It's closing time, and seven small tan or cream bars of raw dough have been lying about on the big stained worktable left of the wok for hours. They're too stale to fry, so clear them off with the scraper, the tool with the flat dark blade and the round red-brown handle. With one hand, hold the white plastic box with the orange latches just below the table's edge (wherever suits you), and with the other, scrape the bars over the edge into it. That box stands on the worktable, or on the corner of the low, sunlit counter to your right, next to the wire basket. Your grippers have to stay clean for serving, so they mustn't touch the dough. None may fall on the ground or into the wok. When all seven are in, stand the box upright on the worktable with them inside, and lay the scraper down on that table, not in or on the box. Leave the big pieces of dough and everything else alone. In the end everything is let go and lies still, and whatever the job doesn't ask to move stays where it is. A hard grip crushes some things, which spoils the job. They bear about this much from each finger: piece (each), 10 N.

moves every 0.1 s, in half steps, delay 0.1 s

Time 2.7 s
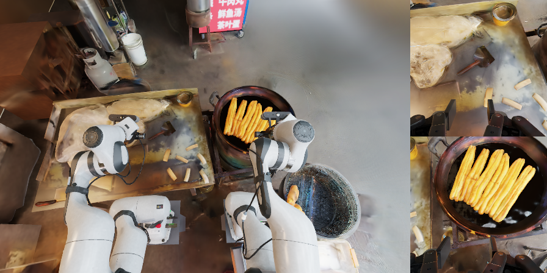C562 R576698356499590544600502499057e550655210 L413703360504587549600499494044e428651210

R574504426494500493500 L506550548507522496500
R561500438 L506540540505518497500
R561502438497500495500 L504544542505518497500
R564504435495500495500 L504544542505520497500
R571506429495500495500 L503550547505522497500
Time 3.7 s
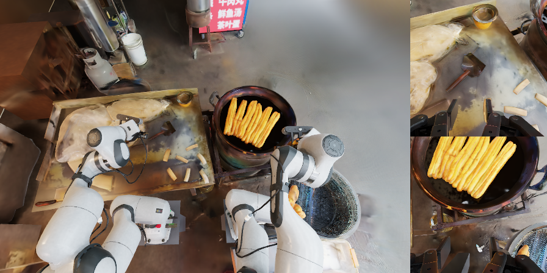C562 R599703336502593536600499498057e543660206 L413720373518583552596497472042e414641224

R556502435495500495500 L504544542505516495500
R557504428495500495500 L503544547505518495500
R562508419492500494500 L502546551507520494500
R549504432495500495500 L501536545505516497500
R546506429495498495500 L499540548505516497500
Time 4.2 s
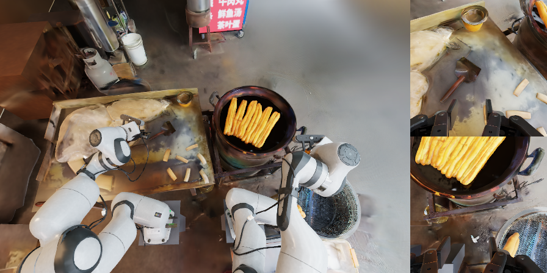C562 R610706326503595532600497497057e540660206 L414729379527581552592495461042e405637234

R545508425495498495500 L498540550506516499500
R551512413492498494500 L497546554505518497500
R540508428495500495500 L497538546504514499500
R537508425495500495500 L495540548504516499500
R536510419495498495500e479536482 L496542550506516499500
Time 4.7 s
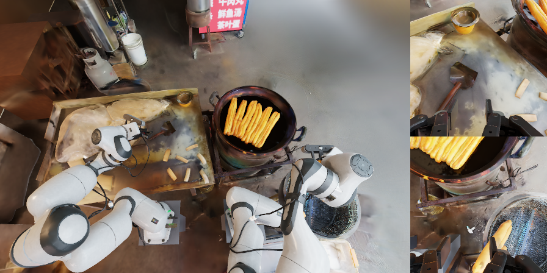C562 R619709314505596527600496497057e537662206 L415737385534579551587494451042e395636247

R540514410492498494500e477538483 L494546553508518498500
R529510425495498495500 L496538544506514499500
R526512423497498495500 L497538546506514499500
R525514418495498495500 L497540548506516499500
R529518408493500496500 L496546550508518498500
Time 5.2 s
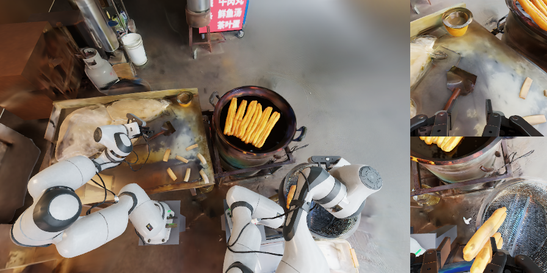C562 R625713301506597522600495497057e533664206 L414745392541576550581494442042e386638259

R522512422495500495500 L498536544506514499500
R522512422495500495500 L501534545507514496500
R523514418494498493500 L504534549509516494500
R525520409492498494500 L505538552511518493500
R519514425495498495500 L509528545510516491500
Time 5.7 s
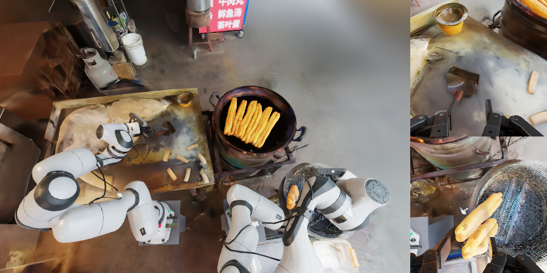C562 R630718287507598516600493496057e529666206 L412755398545577546575497433042e379642271

R519518425497498495500 L514528548511516487500
R520520421495498495500 L516532550511518487500
R524526412492498494500 L515540552511520487500
R517520428495498495500 L515532546511518487500
R517524428495498495500 L517534545511520485500
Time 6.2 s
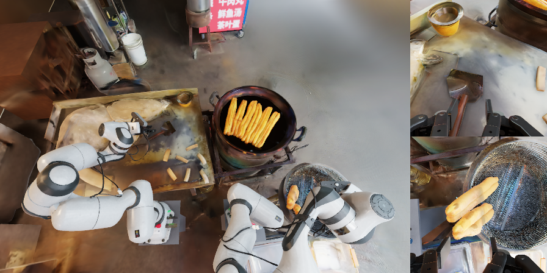C562 R635724273509599511600492496057e525668207 L412763404549575544568498427042e373648280

R519530425495498495500 L515538546511522485500
R521536419494498493500 L512546550511524487500
R517528436497498495500 L513538544509520487500
R518532438499498494500 L515544544507516488500
R522536437498498492500 L514550540508516490500
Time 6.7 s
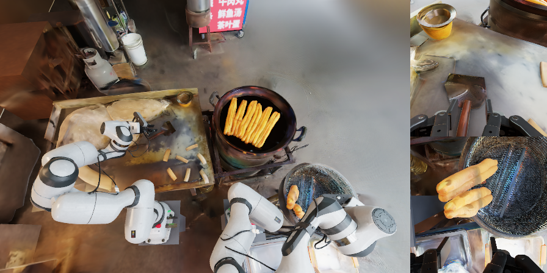C562 R638731260509599507600492496057e522670207 L412770410557571541560499420042e365659287

R526544430498498492500 L512558538508516492500
R520532448501498494500 L512544530506512492500
R518536448501498494500e487532491 L513548528506510490500
R520542446499498494500e489530490 L513554526506510492500
R524552437498498492500 L510564524504510493500
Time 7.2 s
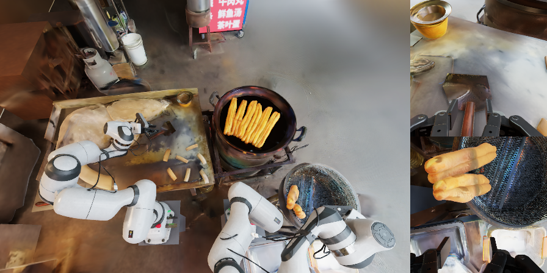C562 R640739249509599505600491496057e521672206 L413780414560570539555499416042e361668294

R518538454501498494500 L510550522504508493500
R517540453501498494500 L511552520504506493500
R518544448499498494500 L512556516505504495500
R520556439498498492500 L510566514505504495500
R515542453499498494500 L510552514505502497500
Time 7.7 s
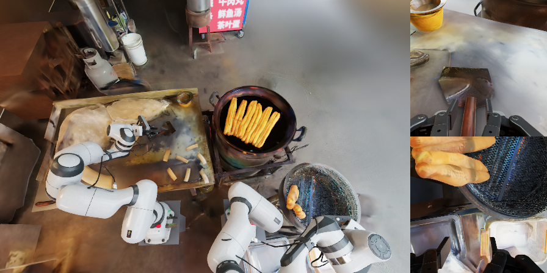C562 R643749239510599504599490496057e520675205 L413790415562569537552499415042e359676297

R515546451499498494500 L509532518505502497500
R518548446497498495500 L509514518505500497500
R520558437497498495500 L507504519
R515544451 L506502515
R517546451 L505502513
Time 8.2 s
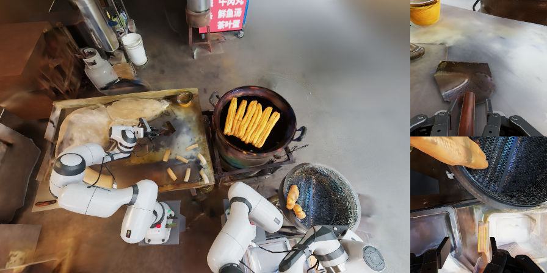C562 R645760230511599503599489495057e520678204 L413795415564568537552498414042e357681299

R520548446495496495500 L507502513
R523554443493496496500 L507502511
R522544454495496497500 L506500507
R521538462495498497500 L503498505
R522530466495498497500
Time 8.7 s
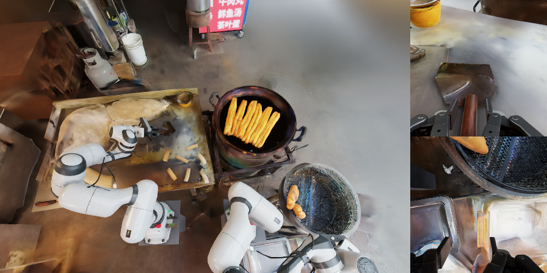C562 R646770221512599503599488495057e521680203 L414796417564567538552499414042e357682300

R522528466493496498500 L500496500
R520526470495496497500 L498496499
R518522473495496497500 L499496496
R515516478495496497500 L499498496
R516514480495496497500 L499498496
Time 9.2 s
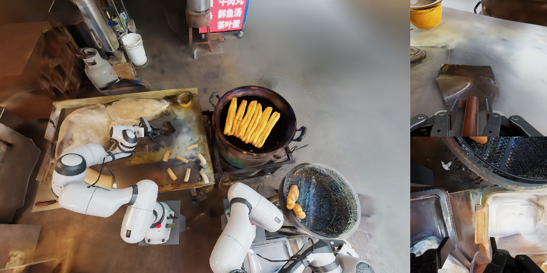C562 R647776216512599502599488495057e523682201 L414795417564567538552500414042e357683300

R514512482 L499498494
R515512484 L499498494
R515512484 L499498494
R516508488 L499498494
R515504492e512494497 L499498494
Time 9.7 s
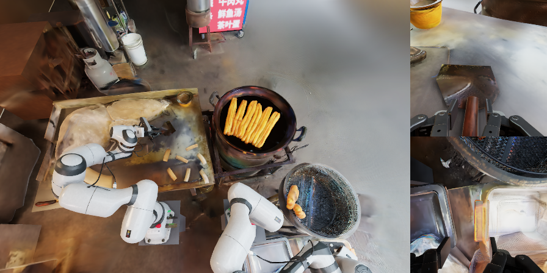C562 R648778213512599501599488495057e524683201 L414795417564567538552500414042e357683300

R515500494 L499498494
R513498495 L499498496
R511498493 L501498496
R509498494 L501498496
R507498494 L501500496
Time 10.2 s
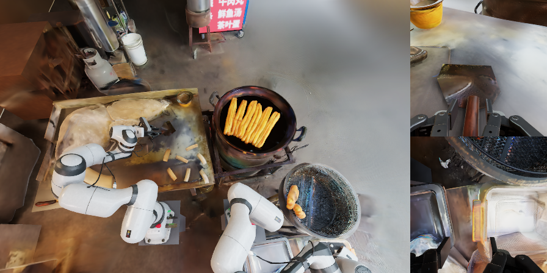C562 R649779213513599501599487496057e524683200 L414795417564566539552500415042e357683299

R503500495 L501500496
hold
hold
hold
hold
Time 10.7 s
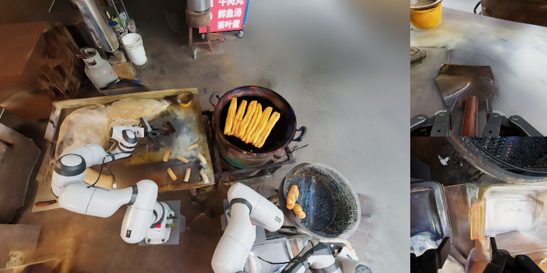C562 R649779212513599500599487497057e525682200 L414795417564566538552500414042e357683299

hold
hold
hold
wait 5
R509522502
R515544502500502500500
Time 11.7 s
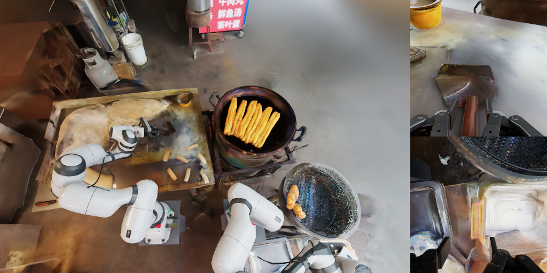C562 R649779212513599500599487497057e526682200 L414795417564567538552500414042e357683299

R524564504
R530572505
R534574506502508500500
R537572507502510500500
R533560508504508499500
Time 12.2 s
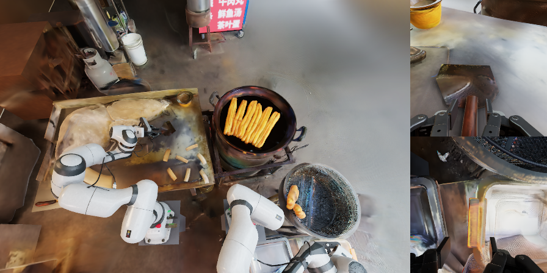C562 R652790211513599498599487499057e531684197 L414795417564567538552500414042e357683299

R527548510504508499500
R523542509505508497500 L502520501
R521542509505508497500 L503538503500496500500
R519550510505508497500 L503548505
R519554512505506497500 L506550509
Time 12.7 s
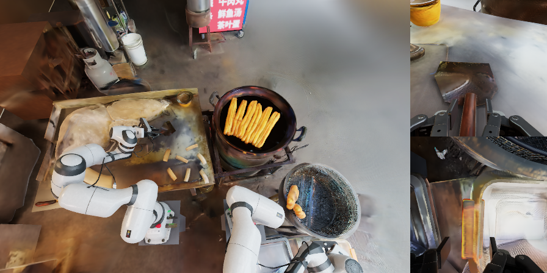C562 R654799211512599497599488498057e537688195 L414797415564567537552499414042e357683299

R520544514507506496500 L509540518
R520540514507506496500 L508532525506498499500
R522534513505508497500 L507528527506498499500
R519530512505508497500 L503528528508498498500
R517528512505508497500 L503528528508496498500
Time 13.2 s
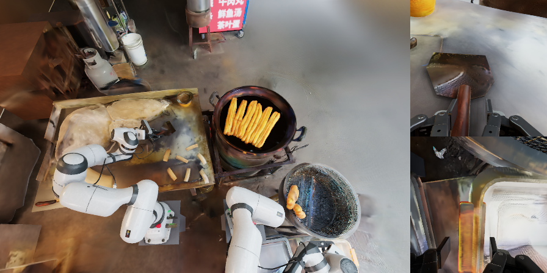C562 R655807211512599497599488498057e539692193 L414801414563568536552497414042e357684301

R517526512506508499500 L503528528508496498500
R515524511506506499500 L505526528508498498500
R517520510505506497500 L505526528508498500500
R515520513503506497500 L505524528508498500500
R515514513503506497500e505524497 L504522526508498500500
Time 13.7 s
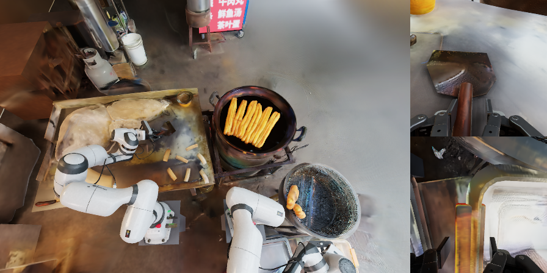C562 R656810211512599498599488498057e541694193 L414803414563568536552497415042e357686301

R514510513505508497500 L504518526508498500500
R513506511505508497500 L504516526508498498500
R511502510504508499500 L504514526508498498500
R509502510504506499500 L504514526508498498500
R509500512504506499500 L504514524506498499500
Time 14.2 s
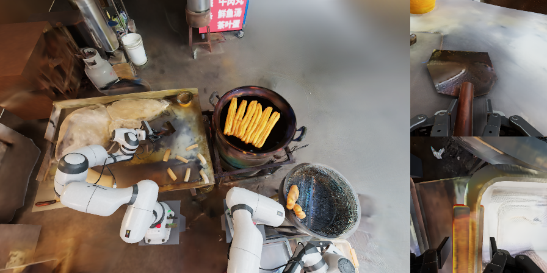C562 R656811211513599498599487498057e542695193 L414804414563568537552497415042e357687301

R509500512504506499460 L503512522506498499460
R509500512504506499460 L503510520506498501460
R509500510504506499460 L504510516506500501460
R509500510504506499462 L506510507504500499477
R509500510504506499479 L506508501502500500479
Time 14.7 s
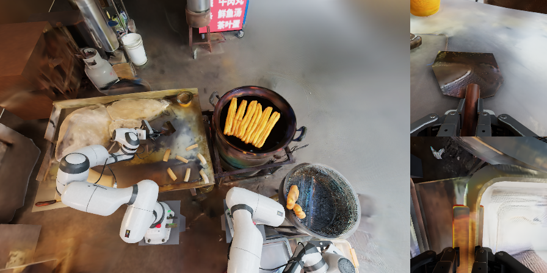C562 R656811211513599498599487498020e542695193 L414804417563568539553499415020e356689302

R506500509504506499486 L504508499500500500479
R504502507502504500488 L501510498500500500479
R503500505502502500488 L501510498
R501500506502500500488 L501508498
R501500504 L501510498
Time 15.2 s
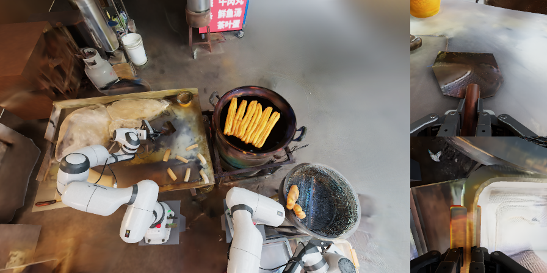C562 R657811212513599499599487495011e542696192 L414804418563567539553500415020e356689302

R499500504 L501510498
R499500504 L501508498
R499500504 L501508498
R499500504 L501508498
R499500504 L501510498
R499500504 L501510498
R499500504 L501508498
R497500505 L501508498
R497500505 L501508498
R497500505 L501508498
R497500505 L501508498
R497500505 L501508498
R498498500 L501508498
R498494500 L501510498
R497492495 L501508498
R498488490 L501508498
R496486484 L501508498
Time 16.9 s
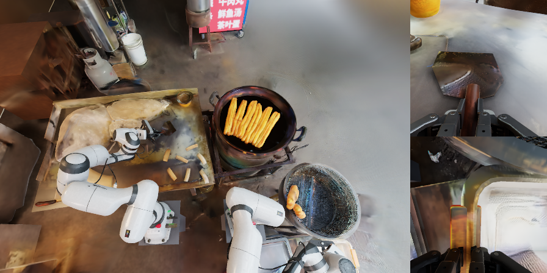C562 R658811212514599499599486494011e541697192 L414804418563567539553500415020e356689302

R497484478 L501508498
R496484476 L501508498
R495482472 L501508498
R496484474 L501508498
R496484476 L501508498
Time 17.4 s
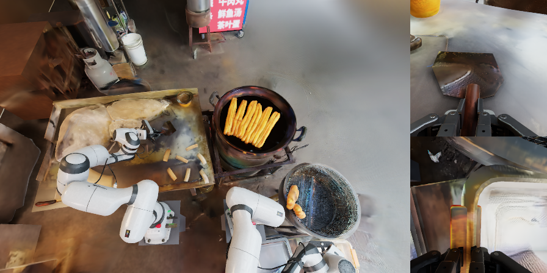C562 R657811211514599500599486496011e540698192 L414804418563567539553500415020e356689302

R497484478 L501508498
R499484480 L501508498
R499484480 L501508498
R497486480 L501508498
R496492483 L501508498
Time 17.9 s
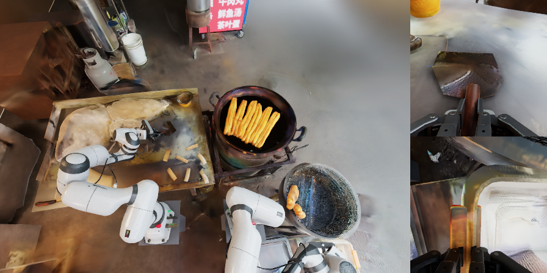C562 R658810210515599501599486496011e539698193 L414804418563567539553500415020e356689302

R494496485 L501508498
R495498487 L501508498
R495498489 L501508498
R496498491 L501508498
R494498493 L501508498
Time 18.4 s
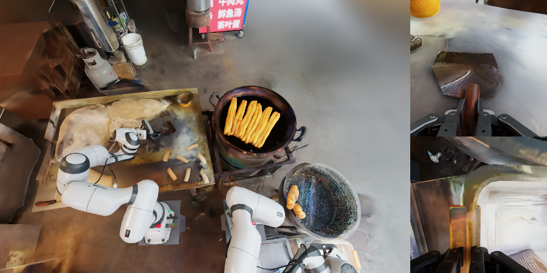C562 R658809209514599501599486495011e539698193 L414804418563567539553500415020e356689302

R497500495 L501508498
L501508498
L501508498
L501508496
L501508498
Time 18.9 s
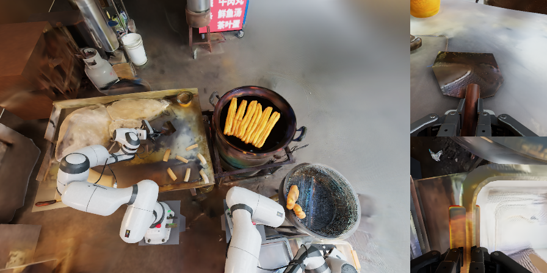C562 R657809208513599500599487496011e539696193 L414804418563567539553500415020e356689302

L501508496
L501508496
L501508498
L501508498
L501508498
L501508496
L501508496
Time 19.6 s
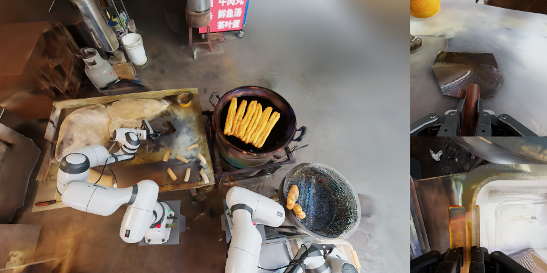C562 R657809208513599500599487495011e540696193 L414804418563567539553500415020e356689302

L501508496
R500498500 L503478497
R500492498 L503450497
R500492498 L503446497
R500484498 L516434496499510504490
R501476498 L524428490500520508490
R501462498 L537436483499532515490
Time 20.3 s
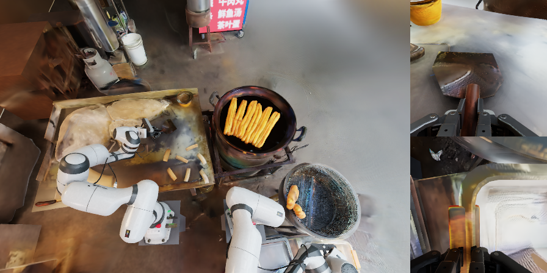C562 R657809208513599500599487495011e540695193 L416800420564566540551503414020e357688303

R502450500 L547444480499542521490
R500434500 L553456481498548525490
R494422501 L556464484498552527490
R490406500 L549468490500548527490
R486396501 L539470492500542525490
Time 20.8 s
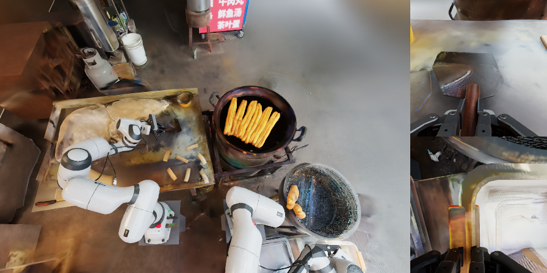C562 R659801208514599499599486494011e540691194 L427794420566571526527510404020e360683307

R484390502 L531472490499538523490
R483412504 L516476488498528517490
R483414506500492502490 L513474486498528517490
R483414508500492502490 L515474486498528517490
R486402510502490501490 L521472486498532519490
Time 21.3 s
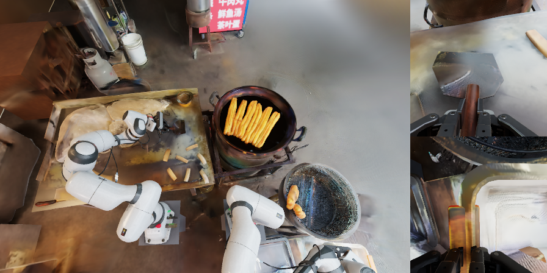C562 R659784207514599498599486491011e536683196 L435792420563576515507514401020e366680314

R488418509502490501490 L518472489498526517490
R487414507502490500490 L518470491500528516490
R487412507502490500490 L520470491500530518490
R487402507504488499490 L522468490500532518490
R487416507504488499490 L514470490498526517490
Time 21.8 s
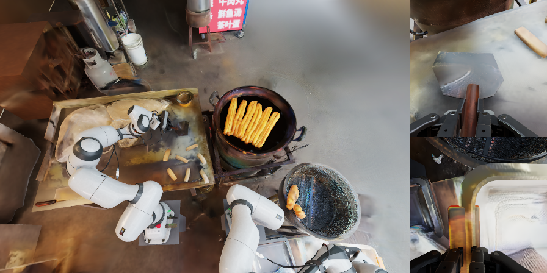C562 R659770207513599497599487490011e533677199 L441792421560580507489517402020e370679319

R487412505502490500490e470478520 L517468492498526519490
R487410505502490500490e472476519 L517468492498528519490
R487400505502490500490 L520468491501532520490
R488414503502490500490 L515468492500526518490
R484414512502490500490 L517466494500526518490
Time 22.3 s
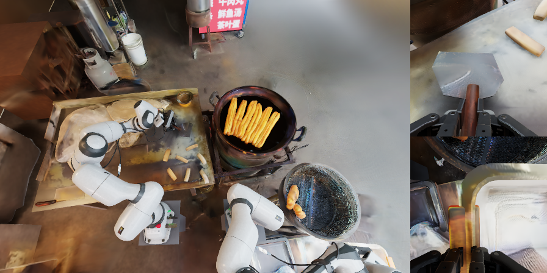C562 R658755209513599498599487491011e531672202 L447790421555584499472517406020e375678323

R481414523504488499490 L517466492500528518490
R480408534504488499490 L519466493501532520490
R480424528504488499490 L513466493500526518490
R475436541501486498490 L515466494500526518490
R468448555504484499490 L515464494501528520490
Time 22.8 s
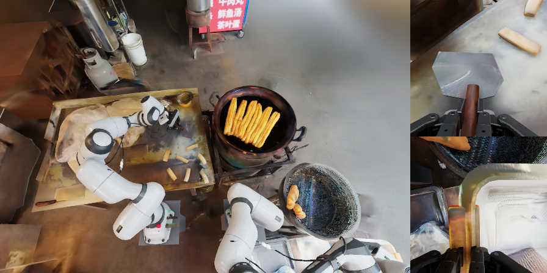C562 R657741215512599498599487492011e529668205 L454789421549587493456518412020e380677328

R462452573504484499490 L519462493501530520490
R465458560503486497490 L513464495500524518490
R464462562503488497490 L514462497500526518490
R463466569503490497490 L514462497501528520490
R462466579505490497490 L516462496501532520490
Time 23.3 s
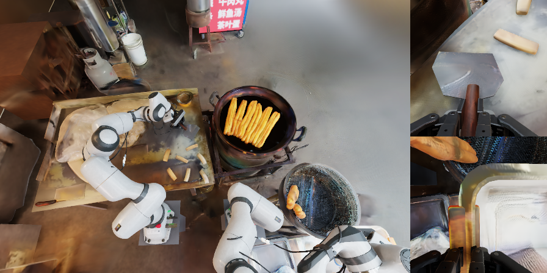C562 R653736227511599498599489499011e527666207 L460788422541590488442516420020e386676332

R469468565505490495490 L512462497500524518490
R467468568505490495490 L516460498500526518490
R466466570505490495490 L516458498503528520490
R462462581507490494490 L518458498503530522490
R469462565507490494490 L512458499502524518490
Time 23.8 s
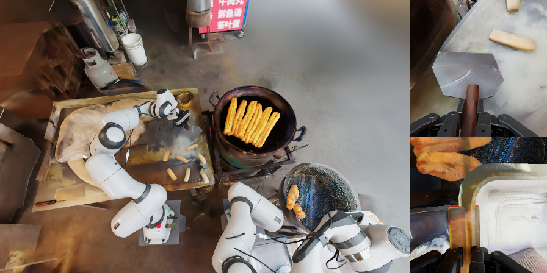C562 R648734241510599497599490503011e526664208 L466788422532593484428513432020e392676336

R467462568507490494490 L514456499502526518490
R466462570509490494490 L514456499503528520490
R464460581509490494490 L516456500503530522490
R471460567508490492490 L512456499502524518490
R468460572508488492490 L515456501502524518490
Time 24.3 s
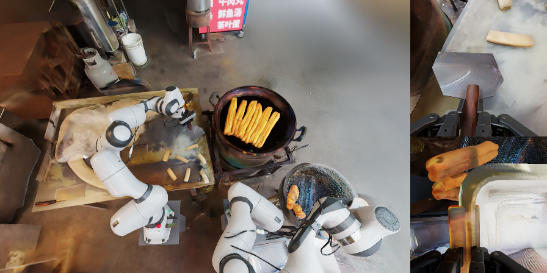C562 R643732255510599497599491506011e526662210 L472786423523596482417510445020e398676339

R466460578508488492490 L515456501503528520490
R462458590511488493490 L517454502503530522490
R469460574511488493490 L513456503502524518490
R465460575511488493490 L516456504504524517490e532490506
R461460576511488493490 L516456504504526517490e531494507
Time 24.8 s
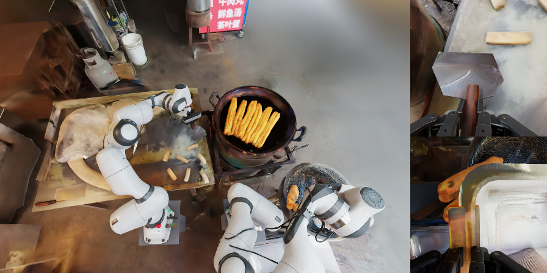C562 R637731268510599496599491511011e527661210 L477785423513597482409504459020e406676342

R455460585513488493490 L519456503504530517490
R461460569510490491490 L521460503501524514490
R459462570510490491490 L526466504501524512490
R456462573511488493490 L526468506501526514490e530516513
R450462582513488493490 L526470506501528514490e531520515
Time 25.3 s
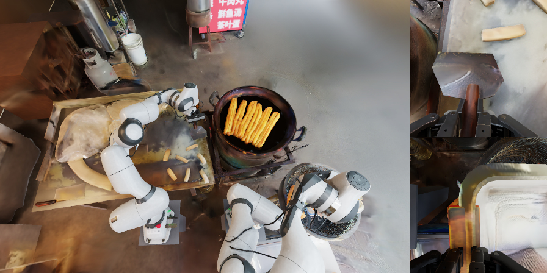C562 R631730281510599497599491514011e530660210 L482783423501599484403497475020e411676344

R459464568513488493490 L524470504501522512490
R457464568513488493490 L517488504498514507490
R454466571513488493490 L507502504497506505490
R448466581513488493490 L503512503e497536511
R459466568513490493490 L499508502e492536510
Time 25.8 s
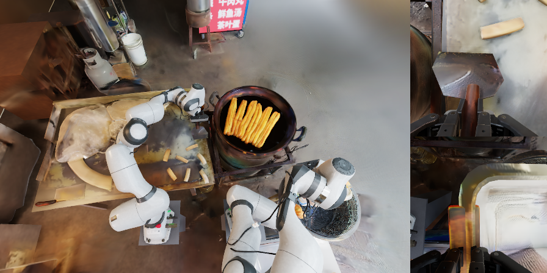C562 R622730294509600497598491518011e533659209 L486785424495599486401493486020e415681346

R458466570513490493490 L500494502
R455466575515490492490e530532470 L502480500
R448468583513488493490e537524474 L500474498
R458468570513488493490 L497470497
R453470569513488495490 L497470497e483510498
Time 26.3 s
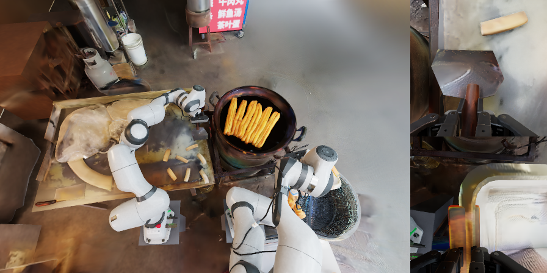C562 R613730306510599497597490521011e539658208 L486789425494599485401492487020e415686348

R449470568513488495490 L497470497e482514500
R442470574511488495490 L499472496
R453470561511490495490 L500482498
R449474560509486496490 L498492499
R443476559509484496490
